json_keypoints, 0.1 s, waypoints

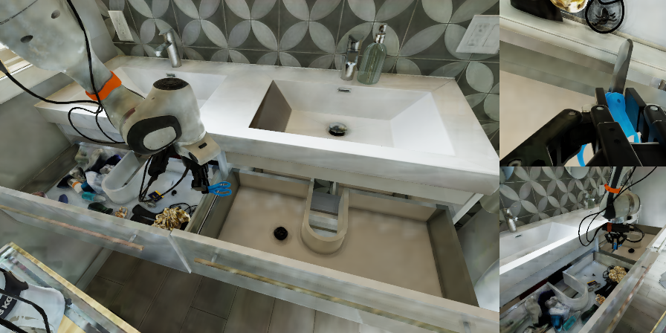R 470 -113 -121, 0 -1 -100, 87 48 -1, 23. Camera 125 -499 450, 60 37 -71, 48 -88 -6
{"arm": {"points": [470.2, -112.3, -1.1, 451.3, -123.9, -121.0, 488.7, -103.1, -121.2]}}

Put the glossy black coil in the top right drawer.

{"arm": {"points": [489.1, -193.9, -0.7, 480.4, -199.0, -120.7, 497.7, -189.1, -120.7]}}
